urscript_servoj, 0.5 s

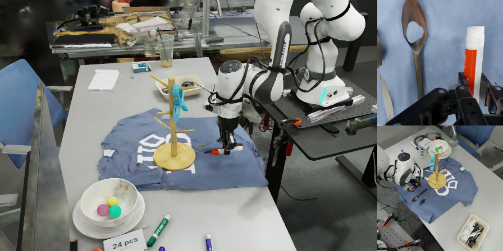R joints 19 30 1 -132 0 162 24, 480 173 61, -1 1 -100, 8 100 1, 18. Camera 918 1086 892, -25 -78 -58, -95 30 0
servoj([0.3278, 0.5316, 0.0131, -2.3066, 0.0069, 2.8324, 0.4229])
rq_move(203)

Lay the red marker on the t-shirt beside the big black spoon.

servoj([0.3215, 0.6351, 0.0124, -2.3094, -0.0285, 2.9434, 0.3697])
rq_move(255)
